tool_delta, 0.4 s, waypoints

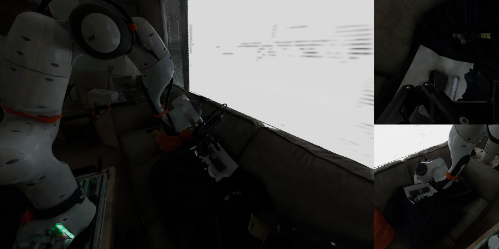R 135 498 624, 54 82 -19, -66 27 -70, 67. Camera 969, -1 46 89, 100 2 0

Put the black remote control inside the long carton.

R368435430495503554501
